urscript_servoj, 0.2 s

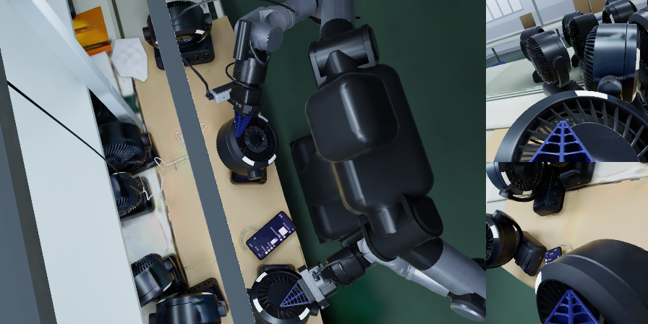R joints 16 -51 -23 -145 -95 65 -72, 270 -154 265, 45 72 -53, 32 -68 -66, 0. L joints 44 50 -27 -146 -86 57 1, 280 327 253, 97 24 -5, 22 -93 -29, 0. Camera 346 165 1586, -5 -18 -98, -96 27 0
servoj([0.2840, -0.8919, -0.3993, -2.5246, -1.6559, 1.1311, -1.2641]) # right
rq_move(255) # right
servoj([0.7617, 0.8772, -0.4786, -2.5429, -1.4994, 0.9906, 0.0140]) # left
rq_move(255) # left

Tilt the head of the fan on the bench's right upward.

servoj([0.2767, -0.9768, -0.5484, -2.5690, -1.6338, 1.1646, -1.0870]) # right
servoj([0.7782, 0.8584, -0.5830, -2.5423, -1.6028, 0.9634, -0.0364]) # left
